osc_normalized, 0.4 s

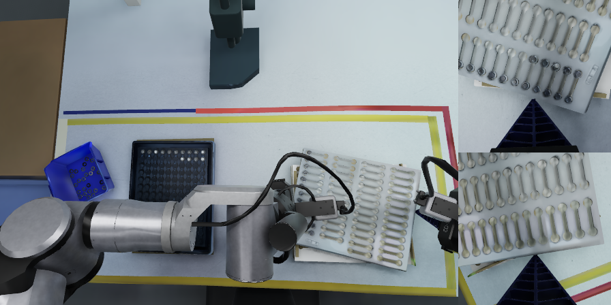R 263 -352 59, 7 33 -94, 93 -36 -6, 0. L 271 -73 54, 6 -35 -94, -99 -12 -2, 0. Camera 305 1 717, 14 10 -99, 1 -100 -10

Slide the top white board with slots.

[0.032, -0.008, -0.002, 0.005, 0.012, 0.026, 1.00, -0.118, -0.014, -0.003, 0.009, 0.013, 0.092, 1.00]
